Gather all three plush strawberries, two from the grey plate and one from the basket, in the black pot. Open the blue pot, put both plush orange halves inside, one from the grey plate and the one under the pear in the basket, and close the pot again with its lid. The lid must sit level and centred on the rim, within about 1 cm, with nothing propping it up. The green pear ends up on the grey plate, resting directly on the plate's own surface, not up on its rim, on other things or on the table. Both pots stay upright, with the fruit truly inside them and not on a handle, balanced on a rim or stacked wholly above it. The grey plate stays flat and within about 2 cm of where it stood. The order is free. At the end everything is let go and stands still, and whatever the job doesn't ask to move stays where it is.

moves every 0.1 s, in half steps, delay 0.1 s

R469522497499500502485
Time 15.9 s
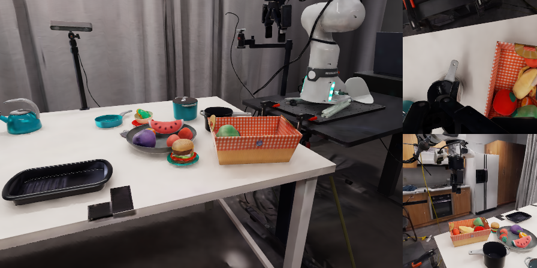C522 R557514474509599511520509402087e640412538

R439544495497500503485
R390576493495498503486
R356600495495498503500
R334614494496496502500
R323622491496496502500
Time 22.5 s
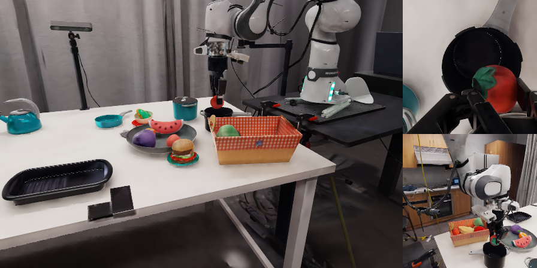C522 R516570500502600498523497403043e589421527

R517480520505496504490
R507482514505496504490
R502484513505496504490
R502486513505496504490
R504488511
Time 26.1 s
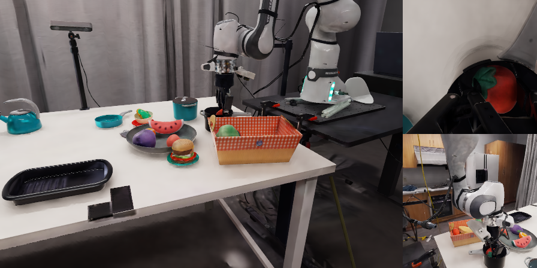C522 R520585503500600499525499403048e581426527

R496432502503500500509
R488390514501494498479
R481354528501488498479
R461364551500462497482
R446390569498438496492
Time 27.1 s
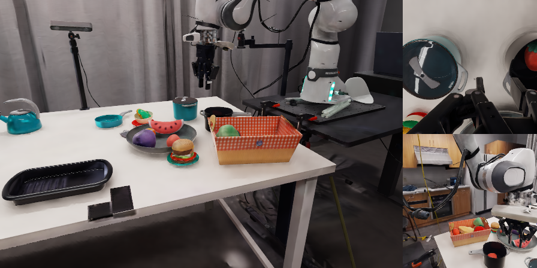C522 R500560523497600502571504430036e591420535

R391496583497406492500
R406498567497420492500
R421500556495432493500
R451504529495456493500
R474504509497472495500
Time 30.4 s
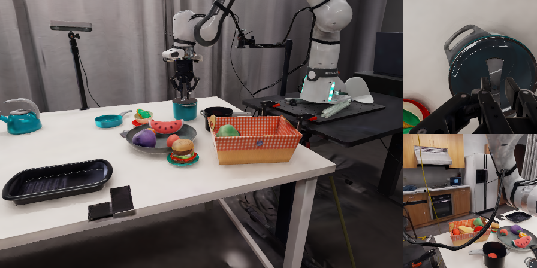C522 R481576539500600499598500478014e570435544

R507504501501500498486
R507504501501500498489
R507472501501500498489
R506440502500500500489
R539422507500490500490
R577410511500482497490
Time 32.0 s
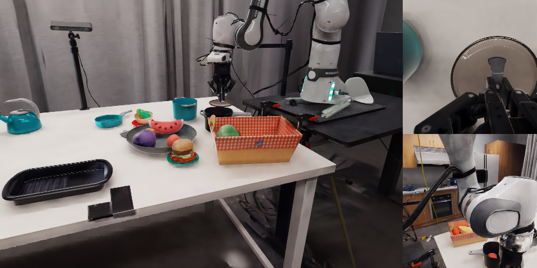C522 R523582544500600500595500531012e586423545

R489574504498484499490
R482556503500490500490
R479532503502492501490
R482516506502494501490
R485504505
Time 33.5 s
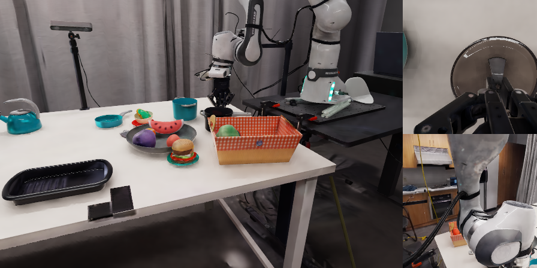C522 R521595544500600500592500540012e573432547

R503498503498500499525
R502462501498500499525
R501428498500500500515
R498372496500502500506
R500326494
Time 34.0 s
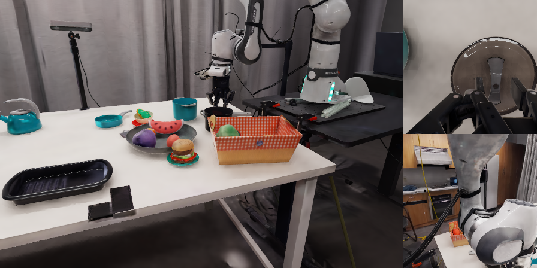C522 R521593545501600500591500541037e576430548

R479322466502502501528
R463336439502502501528
R437394401502506501526
R411444376499510502516
R390484361497520500507
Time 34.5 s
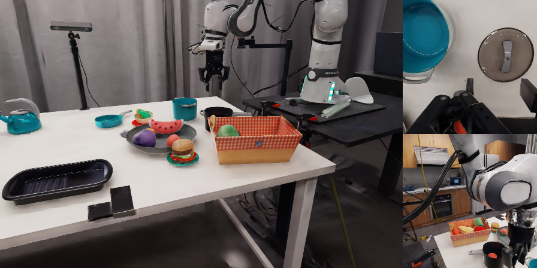C522 R511566537499600501591500541061e592419542

R377508355496524499500
R366522356497530497500
R360526359497534497500
R356528361498540496500
R355528362498544496500
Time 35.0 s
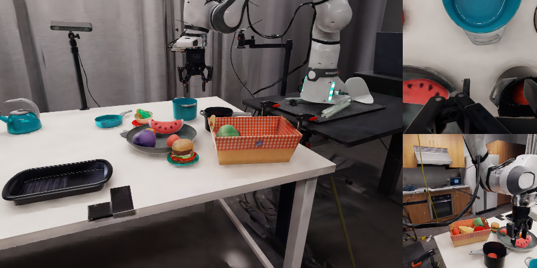C522 R491564512499600500596501527065e580426538

R352526362500550497500
R353526361501554498500
R353526361501560498500
R355526359501562498500
R373526378501558498500
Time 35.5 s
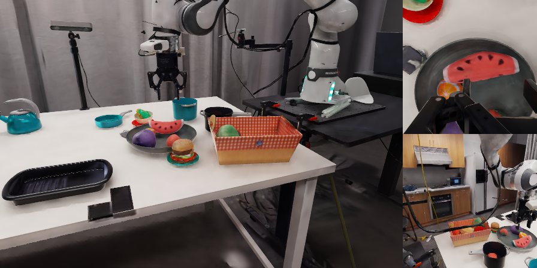C522 R467565488500600500600500497065e564442528

R391524393500550500500
R428524427498534499500
R457518452498522499500
R476514469496514499500
R488508477496510499500
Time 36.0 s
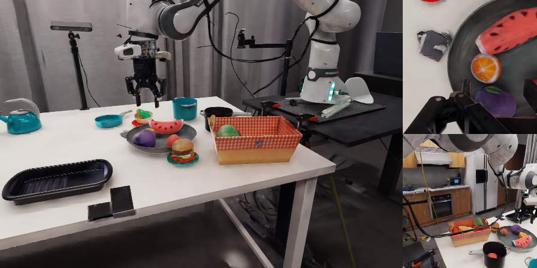C522 R452568475499600501597501475065e555459519

R497504479497506497500
R504504477497506497500
R505504478
R504504483
R504504493
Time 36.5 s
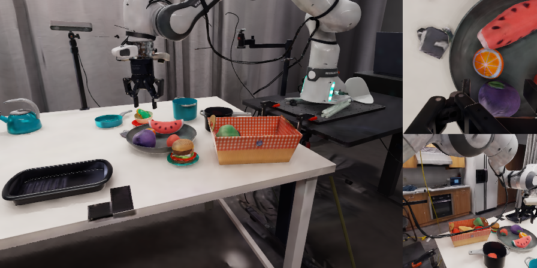C522 R451568473500600500596500472065e554462518

hold
R499500504
R499500504
hold
hold
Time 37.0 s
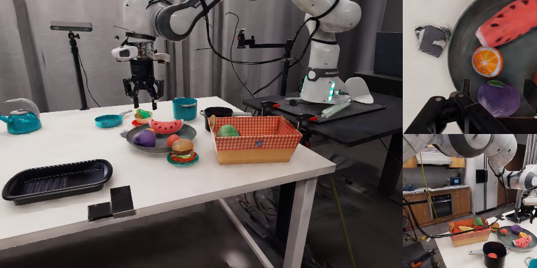C522 R451569472500600500596500471065e554463517

hold
R504538501
R506578502
R504614501
R499636502
R493622499
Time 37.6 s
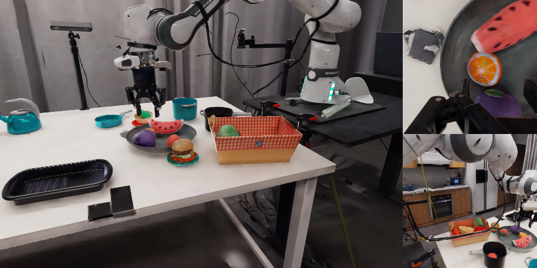C522 R453578473503600500596498471065e553466517

R486600498499498507500
R481556494499498507500
R480524493501496508500
R480502493502496507500
R483496496502496507500
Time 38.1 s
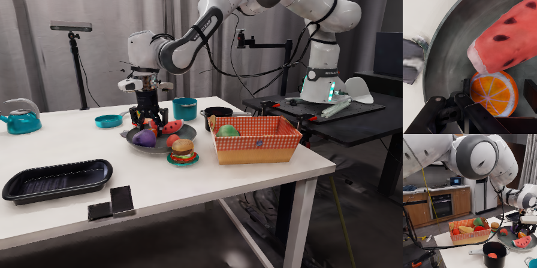C522 R453594473503600499595497470065e550476516

R486496498502496507500
R489500501503496505500
R490502502502496504460
R493504502502496504460
R494504500500498503460
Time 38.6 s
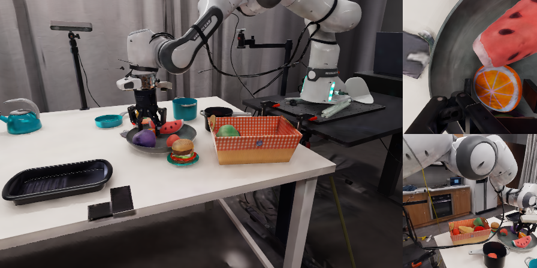C522 R452593472501600500596499471058e550476516

R497504500500498503460
R499502502500498500460
R502502501500500500460
R503468508500500500460
R507434516
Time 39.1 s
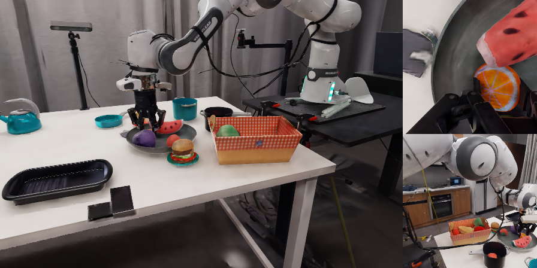C522 R451594473500600500596500472044e550476516

R514384533
R526342549
R555336587
R583344616502498491490
R609390643499498489490
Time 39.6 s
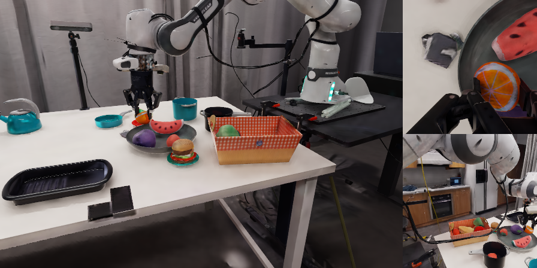C522 R447575479495600500596505472044e553464520

R629432660499498489490
R637470665496500489490
R637494660494500492490
R637502654492500493490
R630502649493500496490
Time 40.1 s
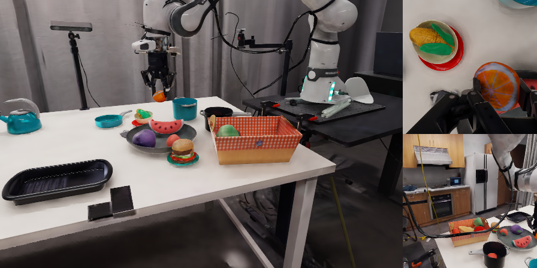C522 R460566510499600503596502473044e562444533

R626498645494500498490
R620494643494500498490
R605490617
R591488594
R566484549
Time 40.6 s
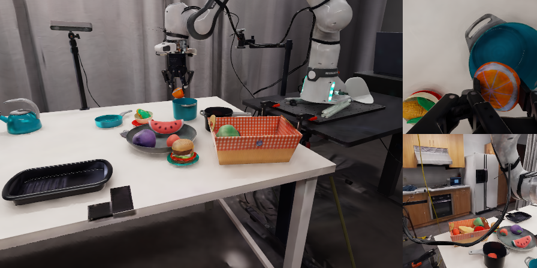C522 R475570539500600502597500474044e570435544

R548482515
R536482492
R529482485
R526484485
R522484487
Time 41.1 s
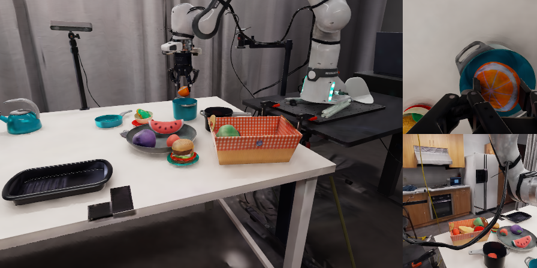C522 R480569545500600501597500474044e573432546

R515488492
R508494497
hold
R499504502
R496504502
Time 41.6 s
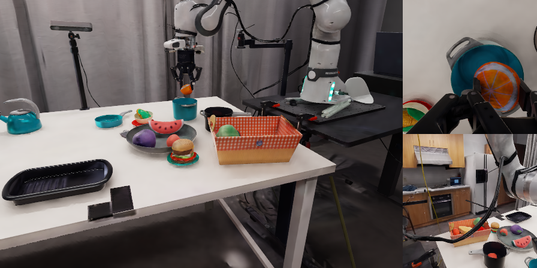C522 R483567543500600500596500474044e576430545

R496504502
R494504500
R494504500
R494504500
R494504500
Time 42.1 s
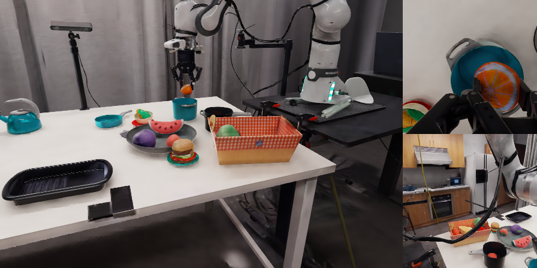C522 R483567543500600500596500474043e576430545

R494504500
R496504499
R496504499
R494504500
R494502500
R494500500
R496500502
hold
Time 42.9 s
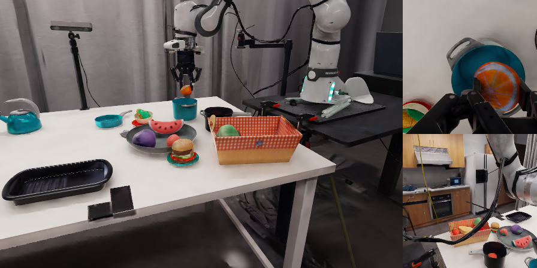C522 R483568543500600500596500474043e575430546

hold
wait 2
R501528496
R501558490
R499582492
R498596493
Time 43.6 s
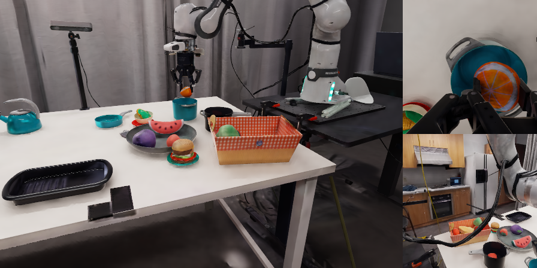C522 R483571543500600499596499474043e573432546

R497590497
R493576502
R490548505506502502490
R490524505507502501490
R492506506509502502490
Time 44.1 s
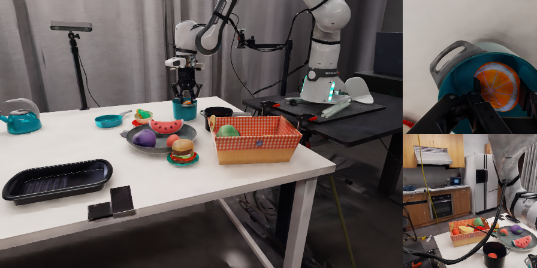C522 R483586541501600496597498474043e566439548

R492498506509502502490
R495496506507502501515
R498498506507502501515
R500460506507500501515
R503422503504500501509
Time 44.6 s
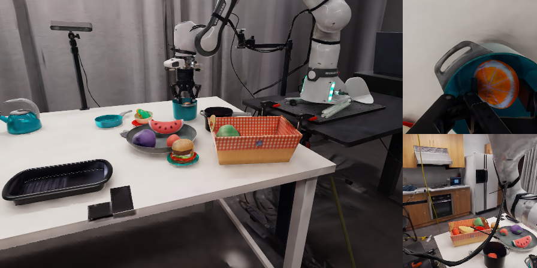C522 R482586542500600498596499473054e566439547

R502380470503490500500
R508350441501480498500
R511378383501458496500
R513420340501440496500
R516466316500430494500
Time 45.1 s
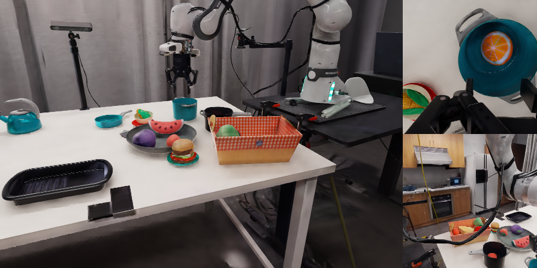C522 R478566529497600500599503488058e572433542

R511498309500426494500
R503508315500426494500
R492512319500426494500
R483514320500426494500
R480514317500426494500
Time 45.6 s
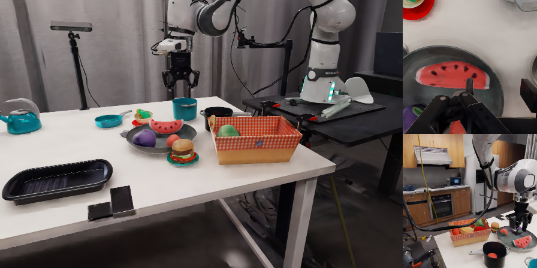C522 R479565495498600500596502529058e571434532

R478516317500426494500
R476516316502426494500
R477514343501436496500
R477512370500446494500
R481510423500466494500
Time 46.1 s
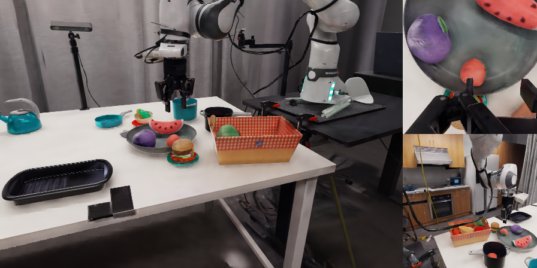C522 R477567460498600500575502567058e564444522

R483508467500480494500
R488504495500490494500
R493502505500494494500
R498500506500494494500
R500498506500494494500
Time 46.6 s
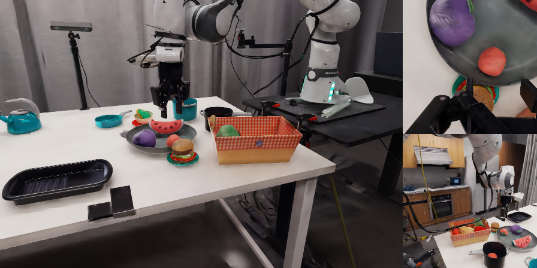C522 R475568453498600500568501573058e561449518

R502498504500496494500
hold
R503500497
R504502495
R504502495
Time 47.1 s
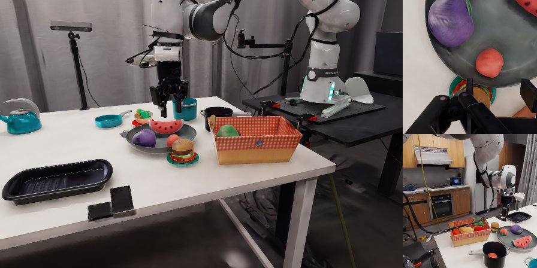C522 R475568454500600500566500575058e560450519

R504500498
hold
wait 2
R506536505500500500507
R509576511499500502507
R509614511499500502505
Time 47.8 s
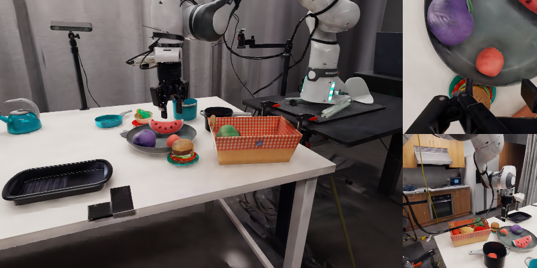C522 R475569454501600500566499575063e559451519

R504638511
R499628507
R495606503502500507500
R490562497502500507500
R482528493502500510500
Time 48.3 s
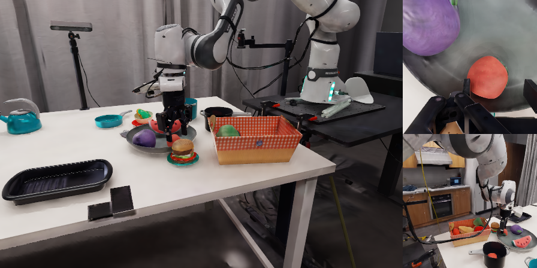C522 R479591456504600499566498575065e554461518

R481506492502500510500
R481500494502500510500
R484500497503500508500
R487504500503500508500
R490504499503500508460
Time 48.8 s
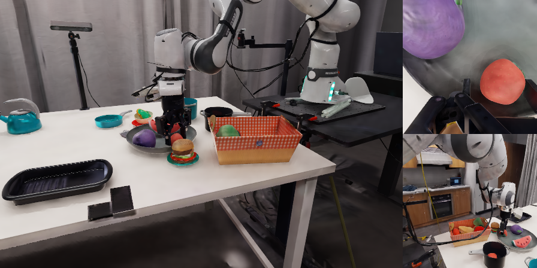C522 R477592455503600499566499575065e554463517

R494504500503502505460
R499504502502502504460
R500502503500502500460
R500500503500500500460
R503500503500500500462
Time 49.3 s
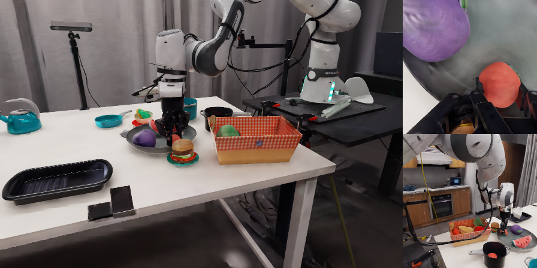C522 R476593455500600500566500575038e554463516

R505468507500498500462
R509434511500494500462
R520386525498490499490
R534344540500486497490
R567338576501482496490
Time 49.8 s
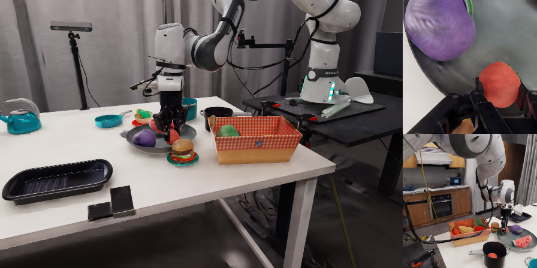C522 R474586455497600499565502576038e556458518

R594348605502478494490
R627396635502478491490
R646438652503480490490
R654476658501480490490
R654496656498482493490
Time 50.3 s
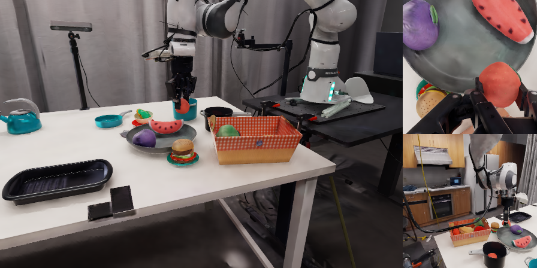C522 R484566473498600501557501582038e568437529

R650504650497482495490
R644502645497482497490
R626496621498484499490
R605492598500488500490
R572486557500490500490
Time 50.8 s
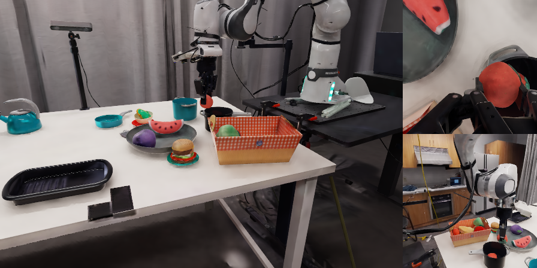C522 R505570499500600500549500587038e581426538

R546482526499494502490
R527480505
R518482497
R515484497
R514486499
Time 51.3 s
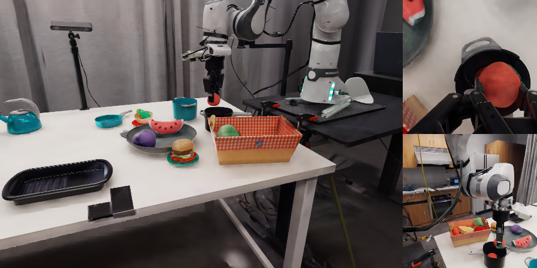C522 R511569505500600501548500588038e586422539

R511488502
R507490504
R503494503
hold
hold
